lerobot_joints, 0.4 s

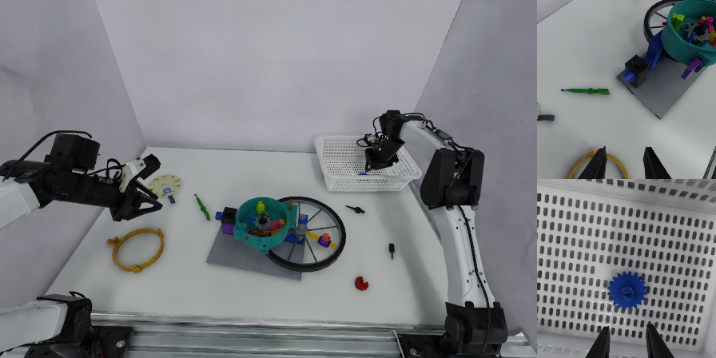R joints 2 147 140 -62 -3 -9, 578 -374 75, 35 6 -94, 20 -98 1, 30. L joints -6 57 50 -45 34 37, 248 282 211, 44 -60 -67, -81 -59 -1, 25. Camera -174 11 666, 75 0 -66, 2 -100 2
{"right_j1.pos": 1.6, "right_j2.pos": 147.4, "right_j3.pos": 139.6, "right_j4.pos": -61.6, "right_j5.pos": -2.8, "right_j6.pos": -9.1, "right_grip.pos": 32, "left_j1.pos": -5.6, "left_j2.pos": 57.5, "left_j3.pos": 49.9, "left_j4.pos": -45.4, "left_j5.pos": 33.9, "left_j6.pos": 36.9, "left_grip.pos": 26}

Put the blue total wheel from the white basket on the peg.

{"right_j1.pos": 1.5, "right_j2.pos": 148.5, "right_j3.pos": 139.9, "right_j4.pos": -60.5, "right_j5.pos": -3.5, "right_j6.pos": -9.5, "right_grip.pos": 31, "left_j1.pos": -5.6, "left_j2.pos": 57.5, "left_j3.pos": 49.9, "left_j4.pos": -45.4, "left_j5.pos": 33.9, "left_j6.pos": 36.9, "left_grip.pos": 25}
